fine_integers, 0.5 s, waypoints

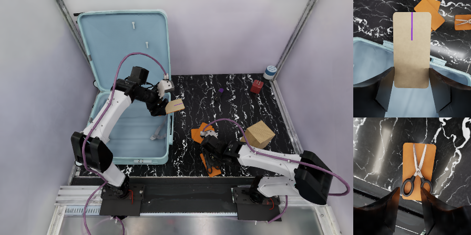R 142 -104 60, 37 24 -89, 43 -90 -7, 37. L 326 122 245, 25 -66 -71, -94 -34 -1, 62. Camera -197 10 958, 55 5 -83, 4 -100 -4
14181,-10436,5953,-28419,-6139,-6409,3689,32628,12207,24457,20881,-14802,8807,6159

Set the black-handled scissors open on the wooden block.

13904,-11117,4441,-28718,-6119,-6167,3683,31551,12449,24201,20934,-14914,8207,2046
